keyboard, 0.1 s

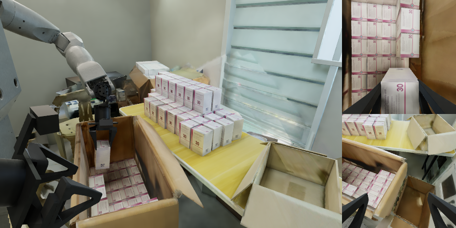R -144 238 263, 61 53 59, 69 1 -72, 89. L -253 431 670, 2 91 -42, -91 -16 -39, 49. Camera 457, 0 40 91, 100 0 0

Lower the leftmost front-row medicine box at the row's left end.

R> x1 L> a1 f11 s2 x6
